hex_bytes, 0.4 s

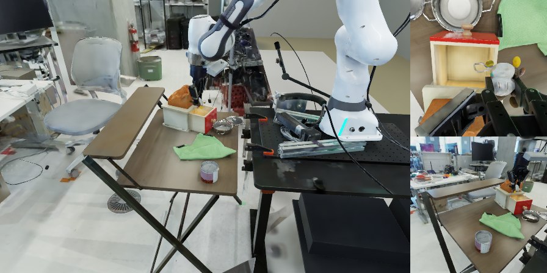R -32 500 1106, -4 100 4, -40 2 -92, 31. Camera 675, 0 53 85, 100 0 0

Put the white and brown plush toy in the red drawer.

7FB6278C07FA7FD8A7FFE
